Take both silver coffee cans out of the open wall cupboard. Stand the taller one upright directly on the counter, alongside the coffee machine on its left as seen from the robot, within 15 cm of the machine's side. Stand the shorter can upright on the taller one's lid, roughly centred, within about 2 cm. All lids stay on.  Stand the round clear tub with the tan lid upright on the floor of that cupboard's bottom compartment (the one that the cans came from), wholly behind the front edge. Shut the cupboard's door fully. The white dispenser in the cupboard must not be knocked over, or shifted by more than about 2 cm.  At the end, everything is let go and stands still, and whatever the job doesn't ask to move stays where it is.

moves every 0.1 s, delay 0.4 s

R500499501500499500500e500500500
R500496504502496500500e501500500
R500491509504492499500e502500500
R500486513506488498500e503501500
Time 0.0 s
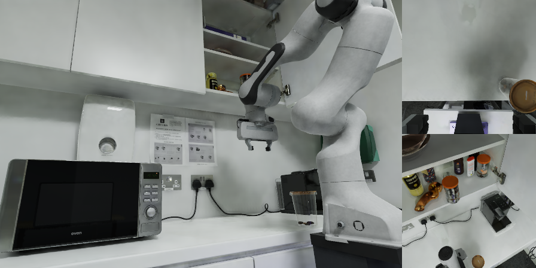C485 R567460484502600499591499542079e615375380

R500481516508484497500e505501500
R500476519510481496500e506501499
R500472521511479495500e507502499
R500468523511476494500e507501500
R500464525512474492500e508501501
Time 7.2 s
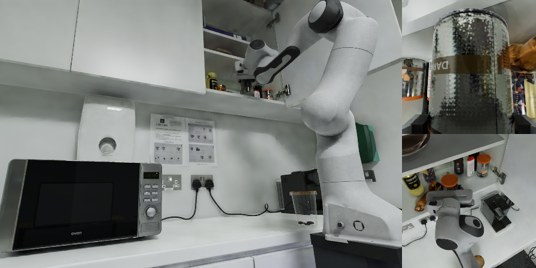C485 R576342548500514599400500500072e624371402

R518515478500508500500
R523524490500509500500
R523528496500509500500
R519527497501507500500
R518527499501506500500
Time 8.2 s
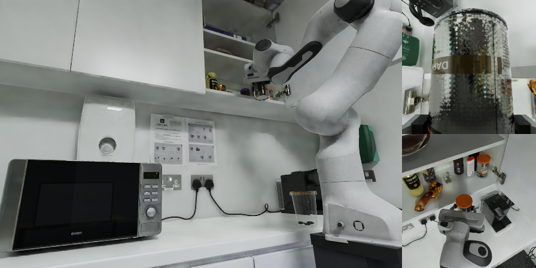C485 R592359531520514597402500521072e630378381

R513531509500503499500
R513531510501502500500
R513532510501503500500
R513531511
R512530511500502500500
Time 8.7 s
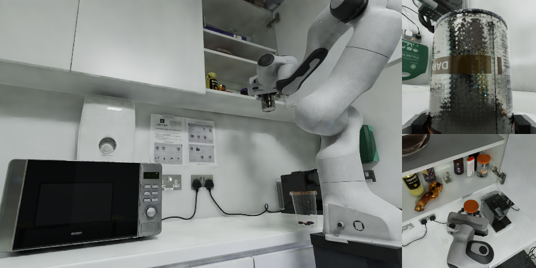C485 R600375534528515595404500528072e628378381

R513531511500502500500
R512531511501502500500
R511531511501502500500
R512532511501503500500
R512531511
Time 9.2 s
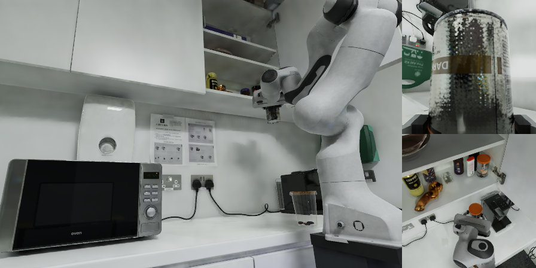C485 R607391540532515594405500532072e626376385

R512531511500502500500
R512531511500502500500
R513531511
R511531511501502500500
R513532512500503500500
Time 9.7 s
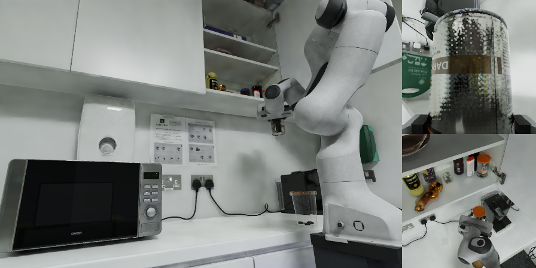C485 R613407545535514592407500536072e625373392

R511531512500503500500
R510532513501503500500
R511531513
R510532513500503500500
R510532513500503500500
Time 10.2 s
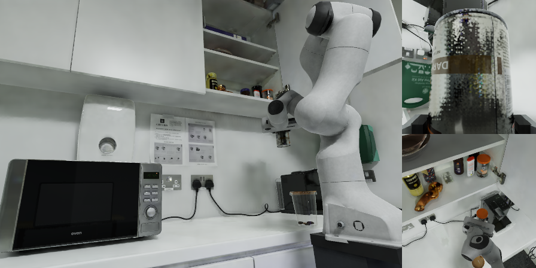C485 R619424550540515591408500540072e622371403

R510531513500504500500
R509532513501503500500
R509532513501504500500
R508532514501504500500
R508533514500504500500
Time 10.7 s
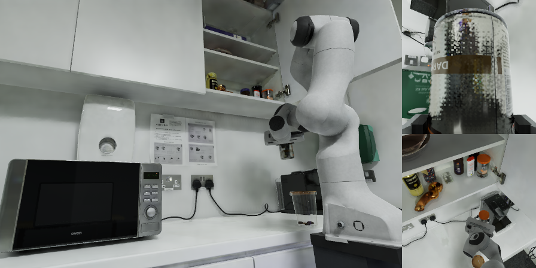C485 R624440556545514588411501545072e614369417

R508532514500504501500
R508533513500505501500
R507533513500505500500
R506533514500505500500
R506533515500506500500
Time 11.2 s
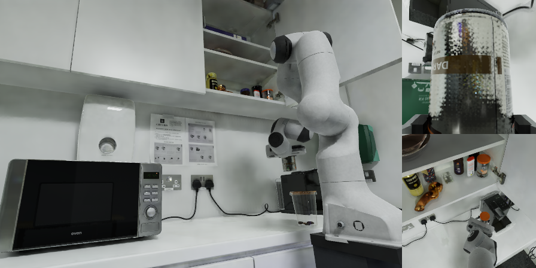C485 R628456563550514585414500551072e601372434

R507533515500506500500
R506534514500506501500
R506534514500506501500
R505533514500506500500
R504533515500506500500
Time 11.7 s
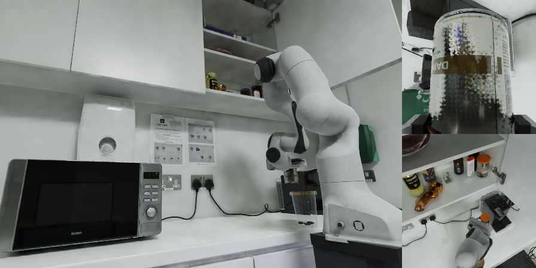C485 R631473569557514581419501558072e588381451

R504535514500507501500
R505534515500507501500
R504534514500506500500
R504534512500506500500
R503522506500504500500
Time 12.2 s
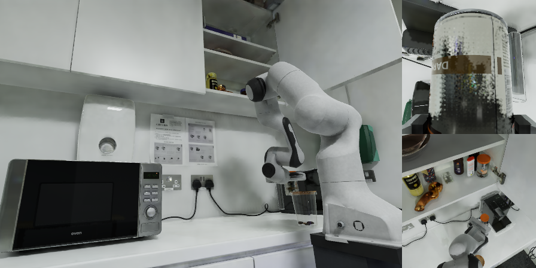C485 R632489576565514575425500566072e581394465

R503518504
R503516501499502501500
R503522501
R502520502
R502513501
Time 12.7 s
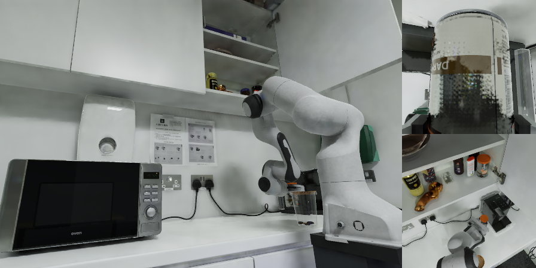C485 R633504582571513569430500571072e578407475

R503510500
R503510499
R503511499
R503510499
R503510499
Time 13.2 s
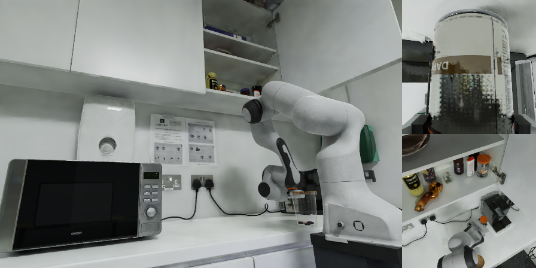C485 R633511583572514568431501572072e578412478

R502508499
R502506499
R502503499
R503502499
R503503498
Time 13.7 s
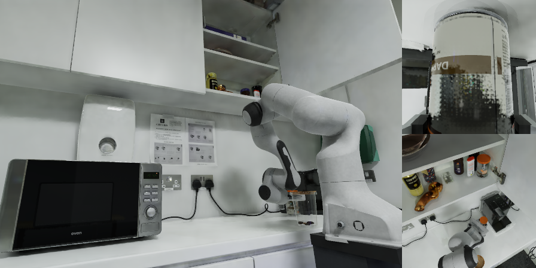C485 R633514583571514568431501572072e578415479

R503503498
R502502499
hold
hold
hold
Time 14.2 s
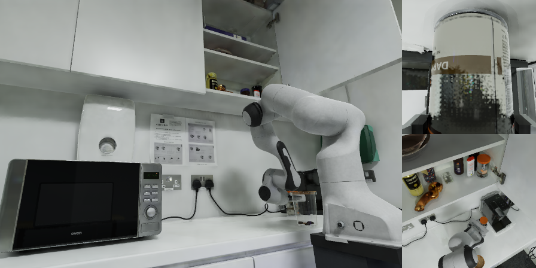C485 R634515583572514568431500572072e578415480

hold
R500500500500501500514
R500500500500500500507
R500500500500500499506
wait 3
R492493493
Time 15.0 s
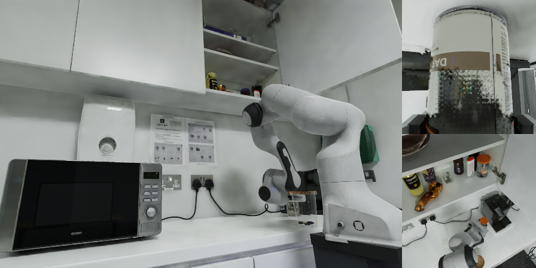C485 R634515583572514568432500573076e578415480

R484486486
R478475478
R479470474500499500500
R490463478501496500500
R499458482501494499500
R504449484501493499500
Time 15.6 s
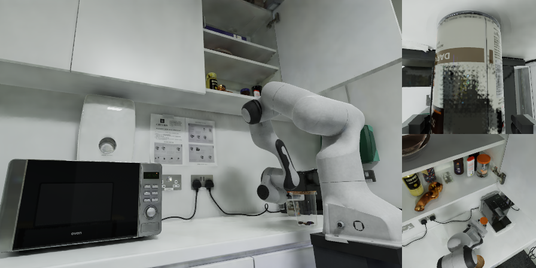C485 R630512580572514568431500573076e577411477

R502445483501492499500
R497443483501492499500
R498444482500492499500
R498444484500493499500
R498443484500493500500
